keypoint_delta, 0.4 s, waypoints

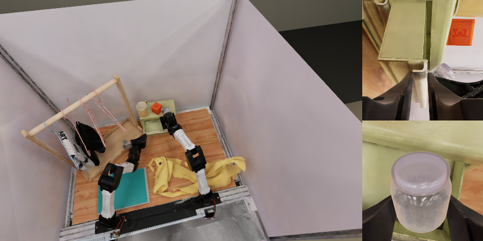R -98 1174 765, -26 57 78, 93 -6 35, 56. L -273 1207 670, 2 6 100, 1 -100 6, 16. Camera 1334, 0 83 56, 100 0 0

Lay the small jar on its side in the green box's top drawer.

R473493512553535485477543453 L498500501499514499500482501
